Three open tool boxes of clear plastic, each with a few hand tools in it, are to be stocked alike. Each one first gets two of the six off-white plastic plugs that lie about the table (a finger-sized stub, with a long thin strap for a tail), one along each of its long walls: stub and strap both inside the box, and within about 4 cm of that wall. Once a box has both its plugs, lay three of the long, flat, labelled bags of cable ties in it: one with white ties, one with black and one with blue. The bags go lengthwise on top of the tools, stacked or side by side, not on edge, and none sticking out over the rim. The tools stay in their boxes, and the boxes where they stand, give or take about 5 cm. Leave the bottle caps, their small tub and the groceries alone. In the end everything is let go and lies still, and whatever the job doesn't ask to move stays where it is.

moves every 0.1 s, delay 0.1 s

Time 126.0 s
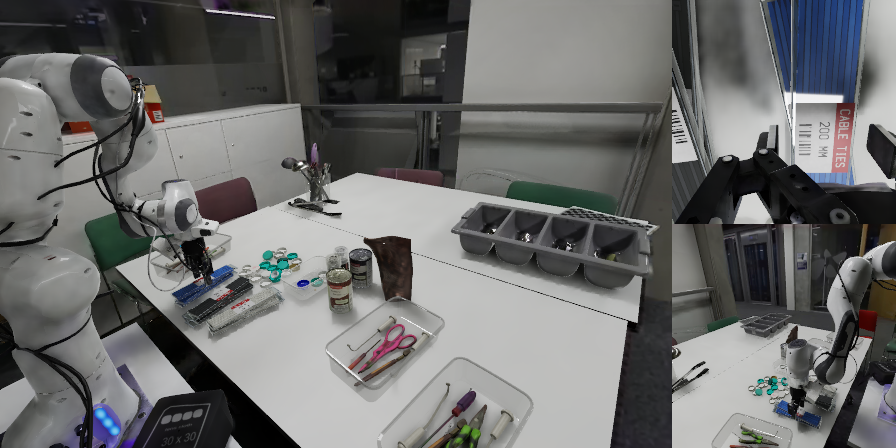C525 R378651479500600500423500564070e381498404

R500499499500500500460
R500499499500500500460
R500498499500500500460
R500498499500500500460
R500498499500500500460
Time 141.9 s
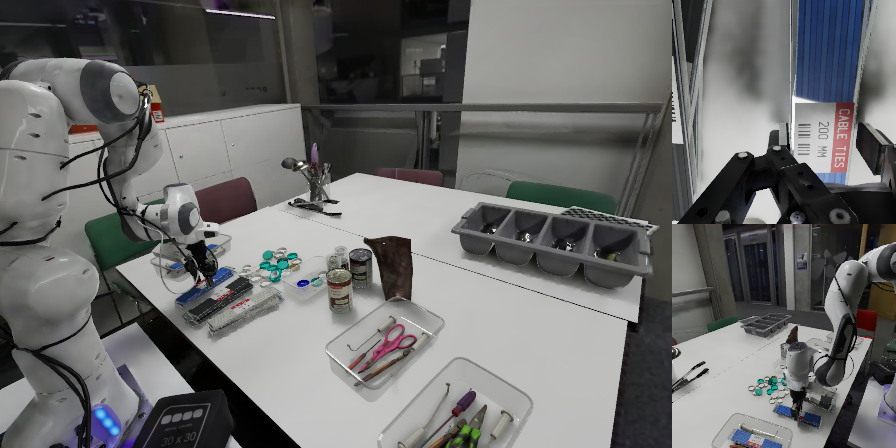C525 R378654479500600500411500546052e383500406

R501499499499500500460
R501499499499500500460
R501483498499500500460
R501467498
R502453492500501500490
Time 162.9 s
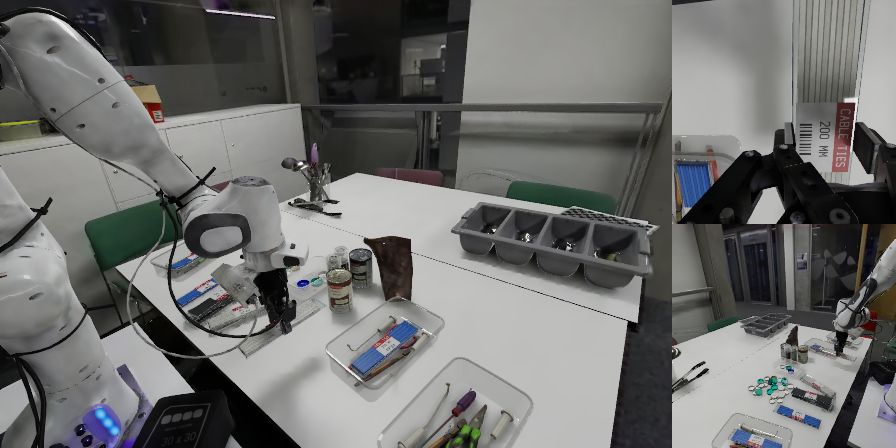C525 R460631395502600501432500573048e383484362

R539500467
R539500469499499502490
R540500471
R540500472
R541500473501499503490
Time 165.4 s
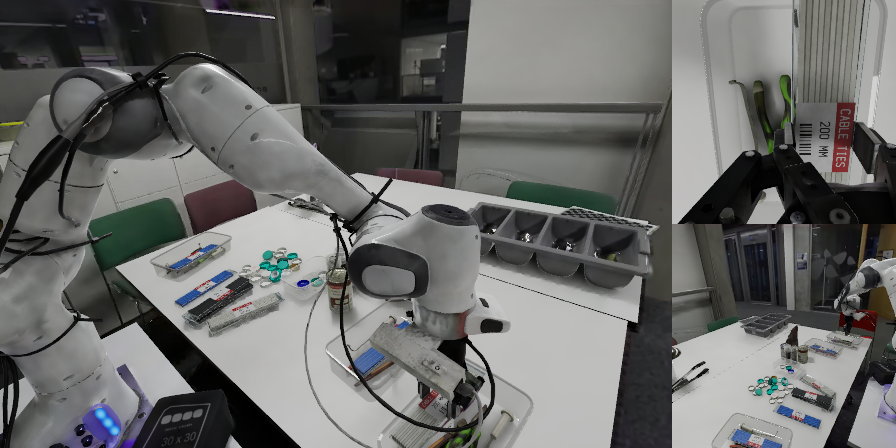C525 R535634345501600495434504575048e432512369

R522523504505498501490
R514522508506498501490
R510521509506498501490
R509518509506499500490
R509515508506499499490
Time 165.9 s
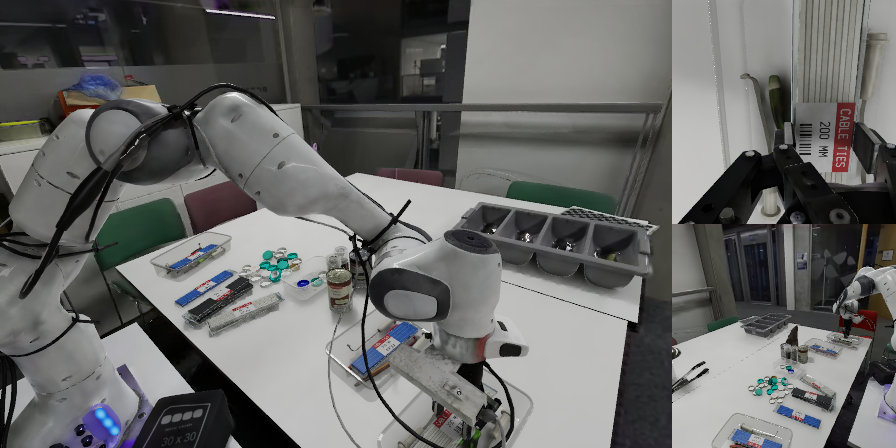C525 R540643343499600495434503575048e438520368

R509509507505499499490
R509507507505499498490
R509506507505499498490
R509505507505499498490
R509505507505499498490
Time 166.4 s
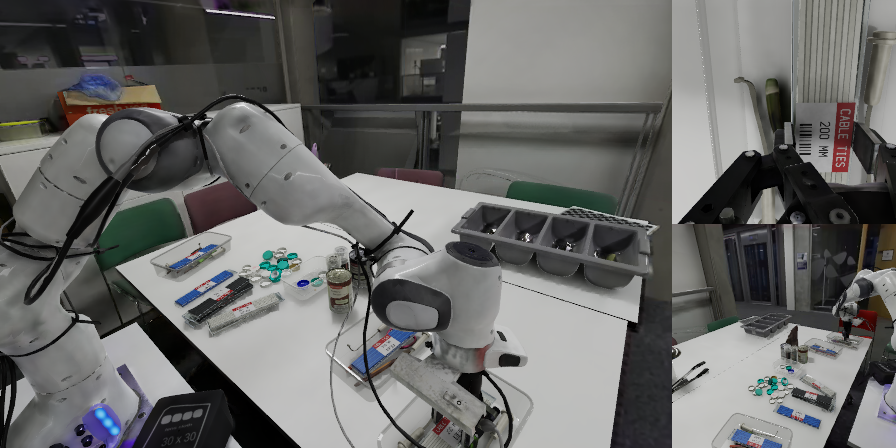C525 R540647343498600495434502575048e440523368

R509506507505499498490
R509506507506499498490
R509506507506499498490
R509504507505499498490
R509501507505499498490
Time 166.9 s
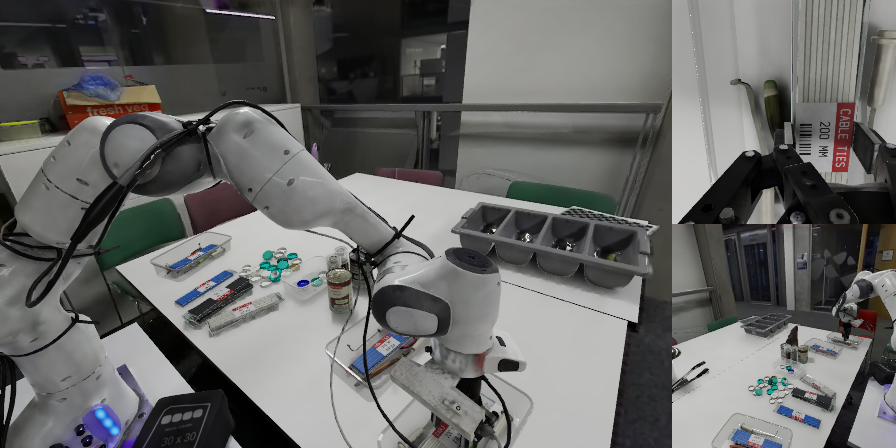C525 R540650343498600496434502575048e441524368

R509500507505498498490
R509499508505499498490
R508499507505499498490
R507499505504499499490
R505500503503499499490
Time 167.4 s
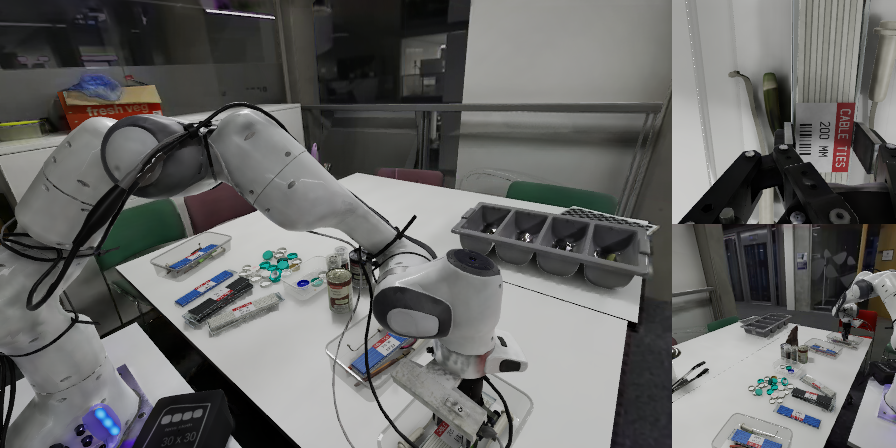C525 R541650345499600498434501575048e441525367

R502500502
hold
hold
hold
hold
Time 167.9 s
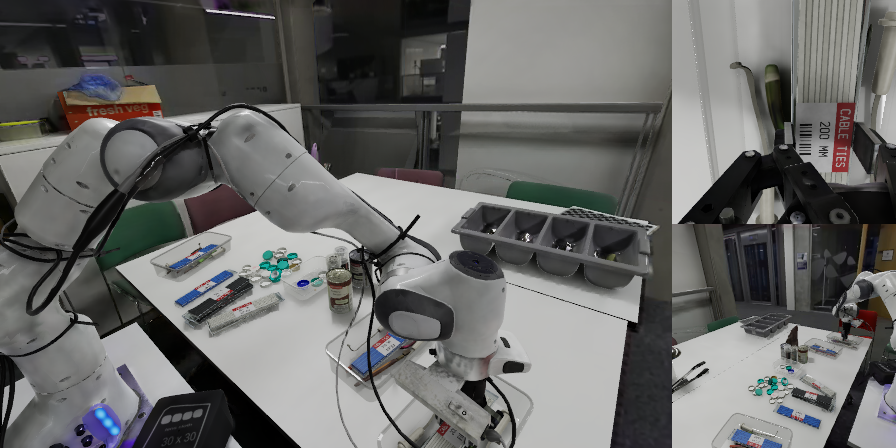C525 R542650345500600500433500574048e442525366

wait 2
R499500500500500500521
R499499500500500500521
R499499500500500500521
R499499500500500500515
R498484500500500501505
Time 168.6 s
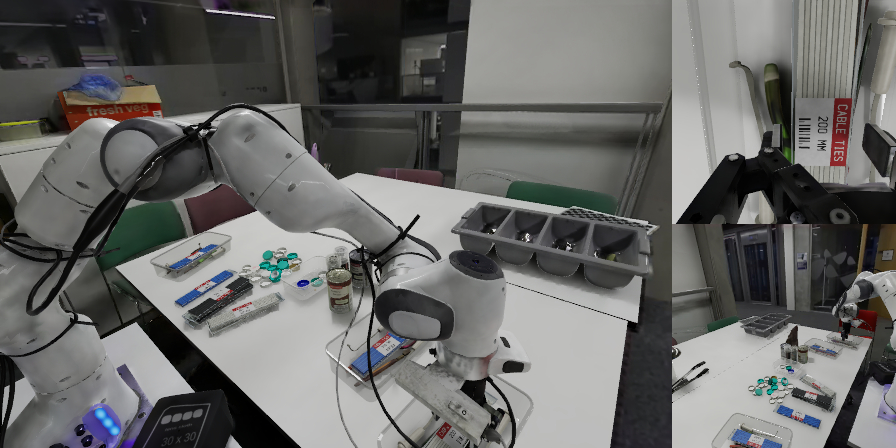C525 R542650345500600500433500574067e441525366

R497468501
R489457507
R480451512499501501500
R467457518
R456466523498502502500
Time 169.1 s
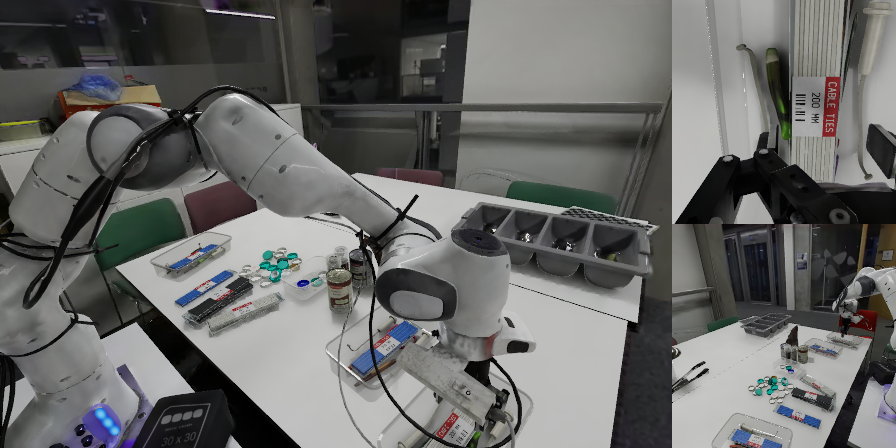C525 R543640348502600502433500574069e438520367

R448476526498503503500
R445482526497503503500
R445487525497503502500
R446489524496503501500
R447491524497503500500
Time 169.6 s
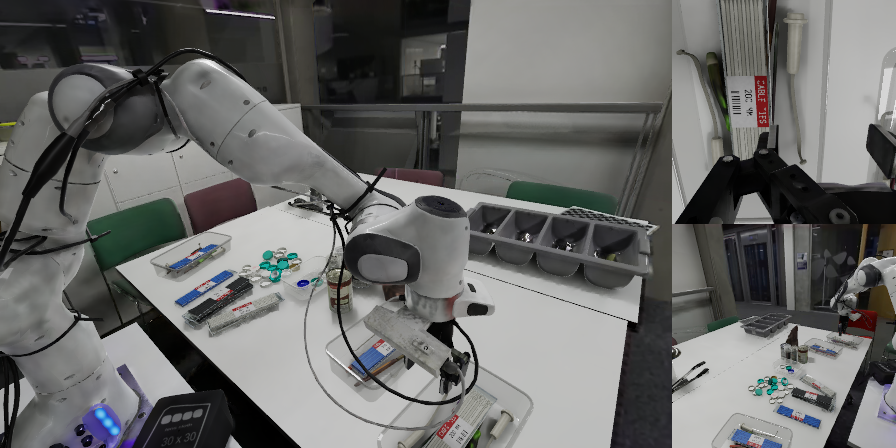C525 R531632359500600503434498575069e428508371

R447492524497503499500
R447493524497503499500
R447494524497502499500
R447494524497502500500
R448495524497503499500
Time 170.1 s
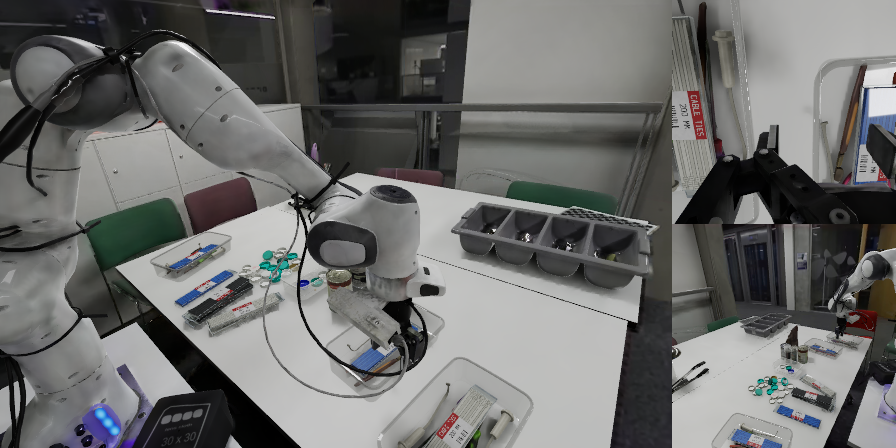C525 R516631371499600502435498576069e418500373

R449495524497503499500
R450496524498503499500
R450496524498502499500
R450496524498502499500
R450496525498502499500
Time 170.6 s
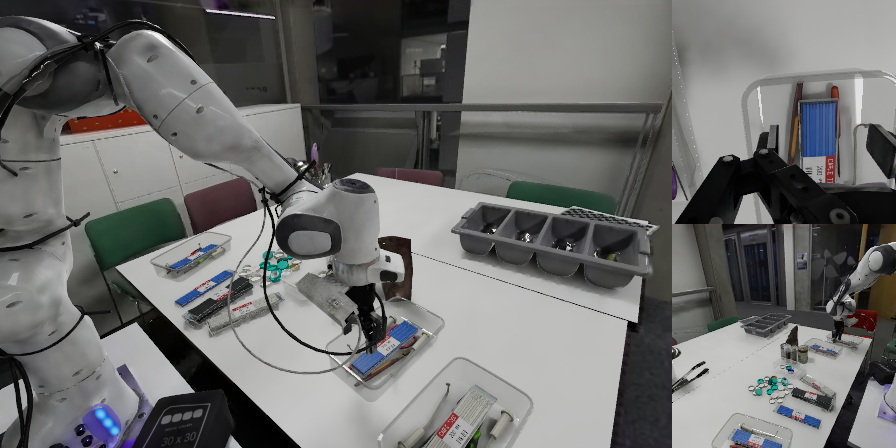C525 R501631382499600502437498578069e408494373

R451496526498503499500
R451496527498503498500
R452496527499503498500
R451496527499502498500
R452496526
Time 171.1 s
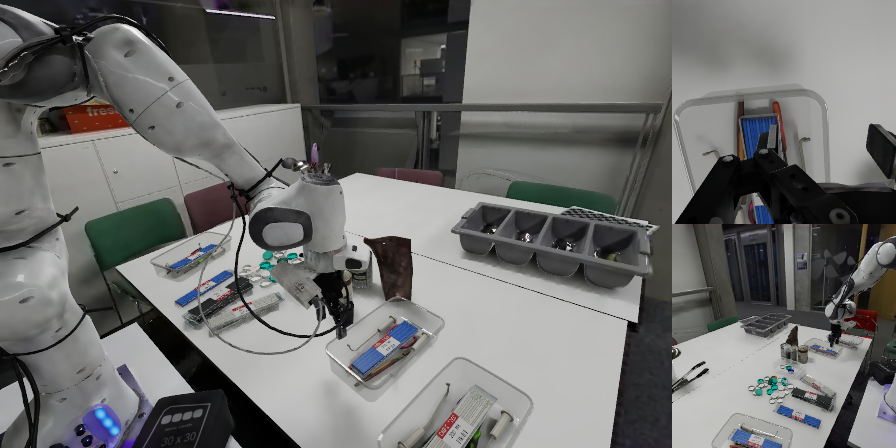C525 R486631394499600501439498579069e400490373

R452496526499502498500
R452496526499502498500
R453497526499503498500
R453497525499503498500
R454497525499502498500
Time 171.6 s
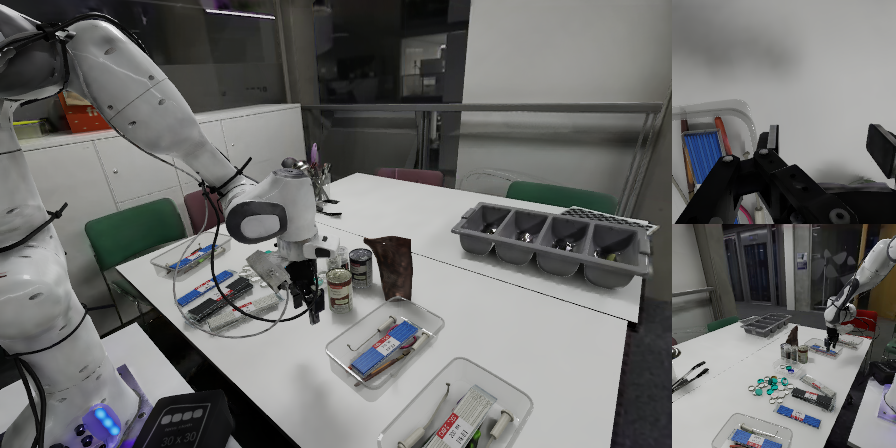C525 R471630406499600501440499580069e392487371

R454498525
R454498525499502498500
R454498525499502498500
R455498524499502498500
R455499524499502498500
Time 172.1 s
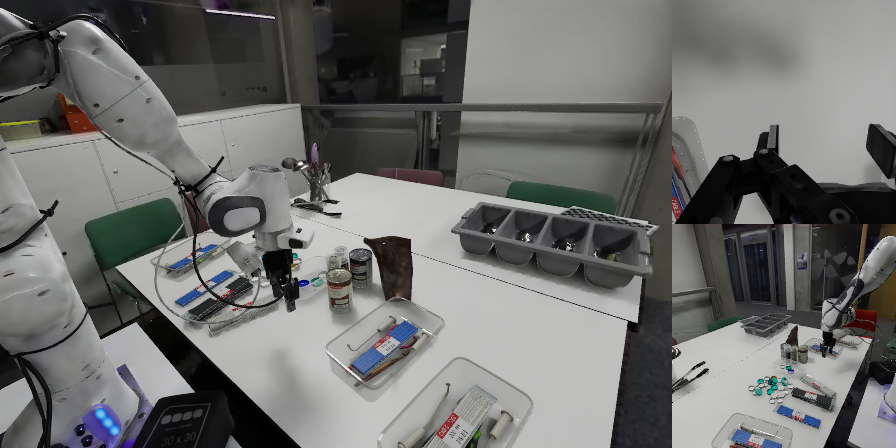C525 R457630418498600501442499581069e386486370

R456500523499502498500
R456501523499502498500
R457503523499502498500
R457505523500502498500
R458508523500502498500
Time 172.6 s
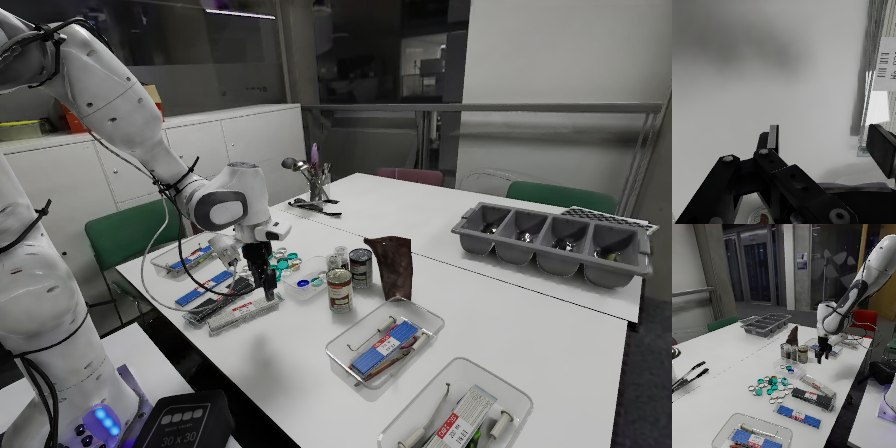C525 R442631429498600500443499582069e382485371

R458511523500503498500
R461516521500503499500
R465519518
R472520513
R479522509
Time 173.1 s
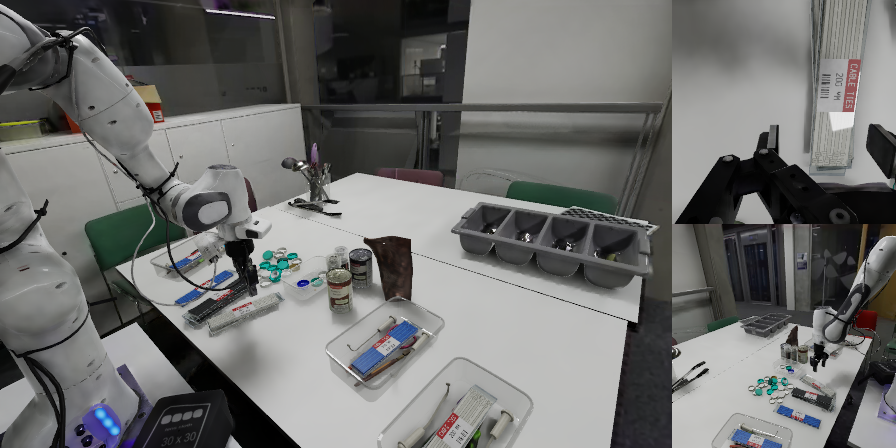C525 R429634439500600501444499583069e381486374

R484523506
R487522504
R488520503
R489517503
R491512503
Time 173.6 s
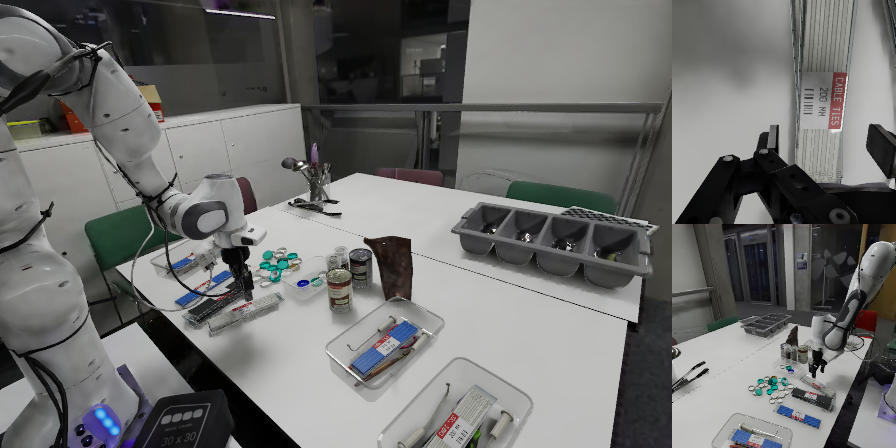C525 R425640441500600501444499583069e383487379

R492511502499502500500
R493511502
R494513502
R495513502
R495511502
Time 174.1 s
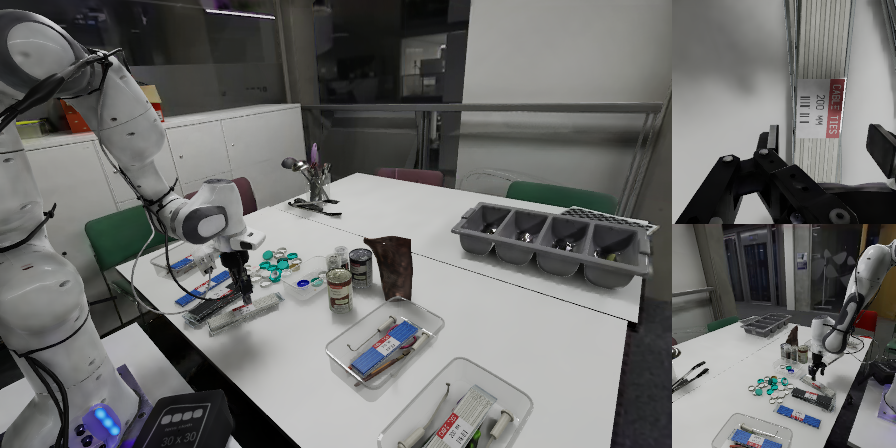C525 R423643442499600500445500583069e385488382

R496508502
R496505502
R496504501
R495504501
R495504500
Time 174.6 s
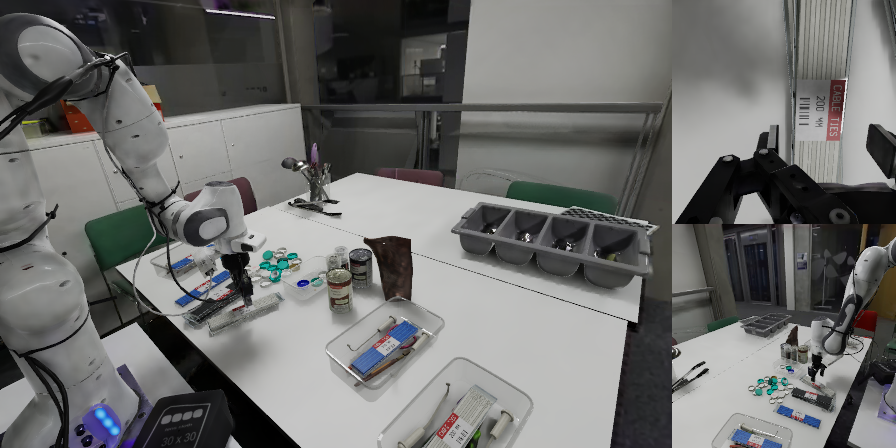C525 R423644442499600500445500584069e386489384

R496503500
R497503499
R499501499
hold
hold
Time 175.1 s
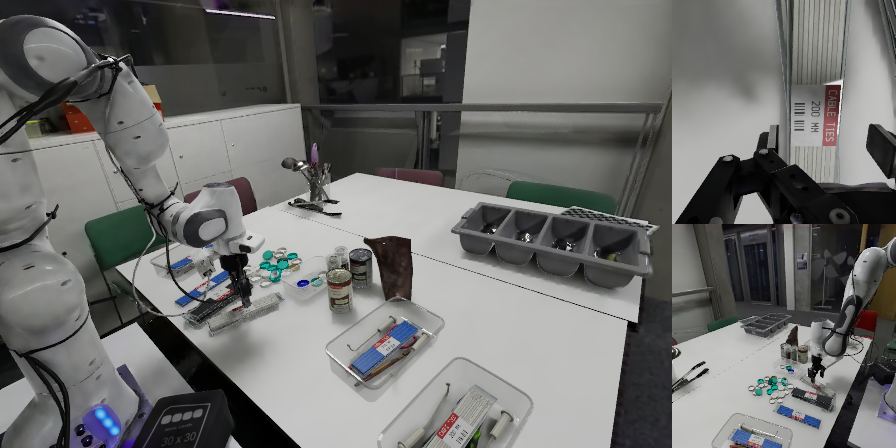C525 R422645443499600500446500584069e386489385

hold
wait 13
R500502498
R500505498
R499508497
R499510498
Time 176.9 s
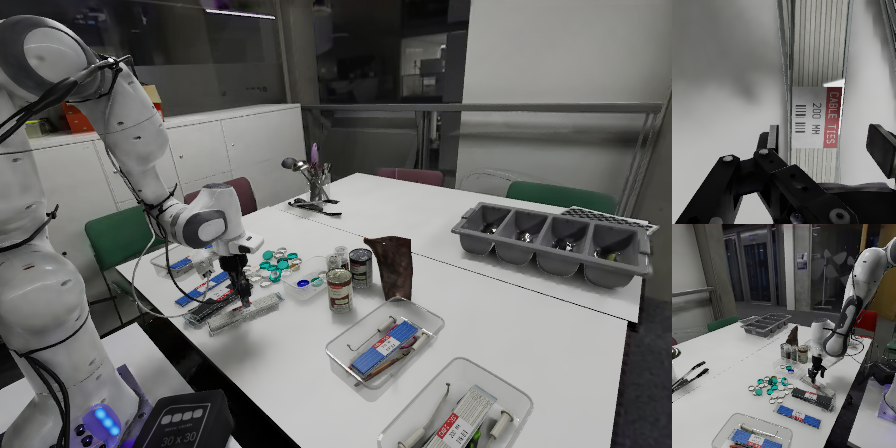C525 R422646442500600500446500584069e386489385

R499512498
R499514499
R499514500
R500515501
R500516501
